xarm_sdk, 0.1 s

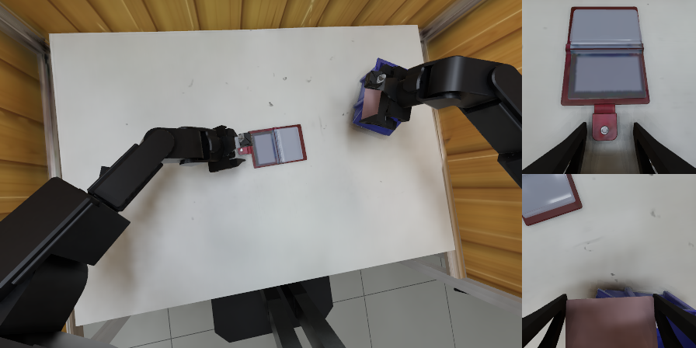R 483 -210 126, 15 26 -95, 96 -28 8, 84. L 414 110 26, -1 -67 -74, -100 -2 2, 47. Camera 320 148 612, 4 -15 -99, -12 -98 14
right.set_servo_cartesian([482.9, -209.9, 126.3, 175.3, -16.8, 75.2])
right.set_gripper_position(718)
left.set_servo_cartesian([413.6, 110.4, 25.5, 178.1, -42.0, -87.6])
left.set_gripper_position(397)

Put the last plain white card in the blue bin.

right.set_servo_cartesian([501.9, -254.2, 127.3, 174.1, -14.5, 72.1])
right.set_gripper_position(627)
left.set_servo_cartesian([420.0, 111.4, 35.1, 179.9, -42.3, -88.7])
left.set_gripper_position(401)
